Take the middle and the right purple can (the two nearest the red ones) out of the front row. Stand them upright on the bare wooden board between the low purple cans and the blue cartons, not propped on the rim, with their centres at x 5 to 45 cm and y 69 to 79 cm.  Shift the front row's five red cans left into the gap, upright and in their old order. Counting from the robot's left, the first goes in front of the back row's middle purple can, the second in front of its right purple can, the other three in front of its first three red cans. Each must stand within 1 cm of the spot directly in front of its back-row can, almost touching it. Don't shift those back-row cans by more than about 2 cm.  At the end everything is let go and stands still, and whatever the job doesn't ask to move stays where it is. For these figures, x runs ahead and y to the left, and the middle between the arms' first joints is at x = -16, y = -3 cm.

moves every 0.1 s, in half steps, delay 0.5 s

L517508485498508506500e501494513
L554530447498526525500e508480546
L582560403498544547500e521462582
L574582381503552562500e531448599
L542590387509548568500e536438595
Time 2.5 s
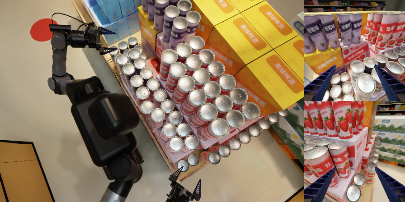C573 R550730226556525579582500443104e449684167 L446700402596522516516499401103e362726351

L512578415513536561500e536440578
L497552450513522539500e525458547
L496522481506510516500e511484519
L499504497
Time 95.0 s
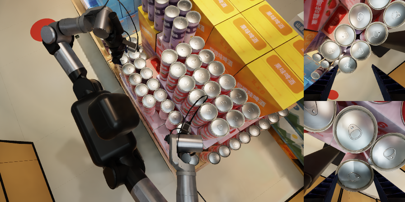C573 R530736262504599509589500454078e520653197 L457715381519598495474500403090e385665382

R479502522500490500490
R483502522500488500490
R483502522500488500490e496478528
R485500524500488500490e496476528
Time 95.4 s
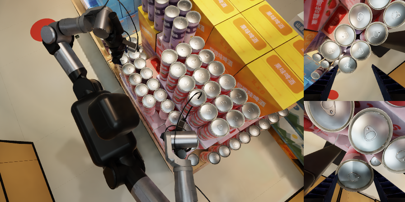C573 R525736266504599509591500458078e521651200 L457715381519598495474500403090e385665382

R485500524500488500490
R485502524500490500490
R485500526500490500490
R486502525500492500490
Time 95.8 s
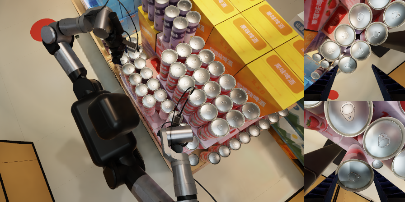C573 R521736271503599510594500466078e521648205 L457715381519598495474500403090e385665382

R485502524
R485502524500496500490
R484502525
R485500526
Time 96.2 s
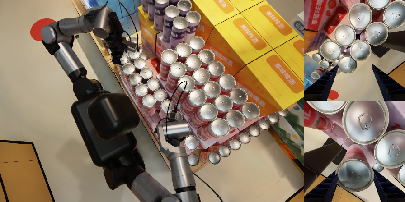C573 R518735276503599510596500474078e521644211 L457715381519598495474500403090e385665382

R485500524
R486502525
R486502525
R486500525
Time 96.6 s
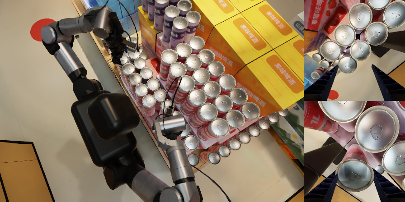C573 R515736281503599510597499477078e521642217 L457715381519598495474500403090e385665382

R486500525
R485502526
R485502526
R485502524
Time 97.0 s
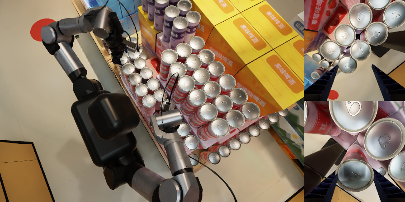C573 R512736286503599510597499477078e520640223 L457715381519598495474500403090e385665382

R486500525
R485500526
R485500526
R486502525
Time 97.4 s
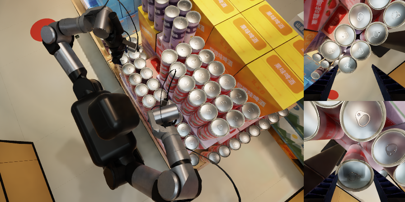C573 R509736291503599510597499477078e519639229 L457715381519598495474500403090e385665382

R488502526
R489502528
R490504527
R494504525
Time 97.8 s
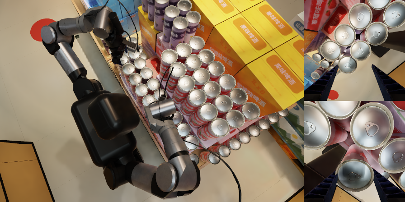C573 R506735296503599510597499477078e518638235 L457715381519598495474500403090e385665382

R496504521
R497506515e512514515
R498508511e514514511
R500508504
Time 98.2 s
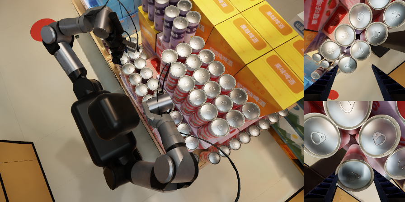C573 R504736301503599510597499477078e517638240 L457715381519598495474500403090e385665382

R501508503
R502506501
R501504498
R501502498499500502514
